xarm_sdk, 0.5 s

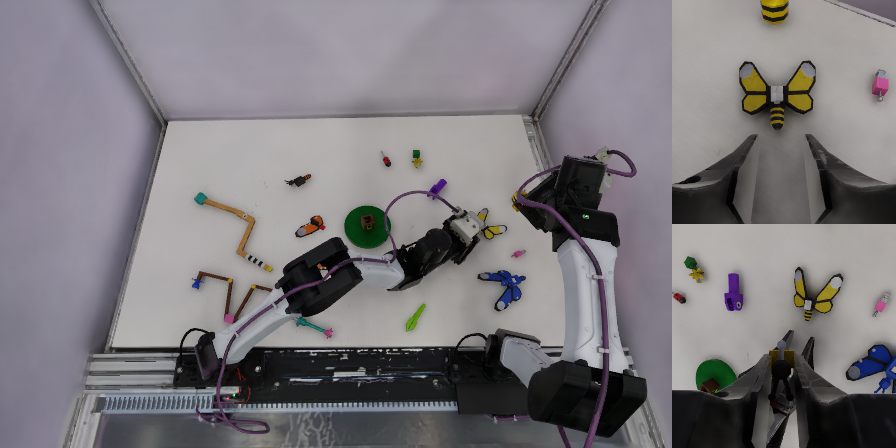R 291 -357 227, 69 -19 -70, -61 -66 -43, 17. L 312 -295 44, 57 -81 -17, -82 -58 1, 33. Camera -150 17 968, 48 2 -88, -1 -100 -3
right.set_servo_cartesian([290.7, -356.5, 227.0, -148.7, -34.8, -61.9])
right.set_gripper_position(170)
left.set_servo_cartesian([312.1, -295.0, 44.4, 178.1, -80.5, -52.8])
left.set_gripper_position(323)

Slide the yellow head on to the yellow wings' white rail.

right.set_gripper_position(0)
left.set_servo_cartesian([315.2, -294.9, 43.0, 177.7, -80.4, -52.0])
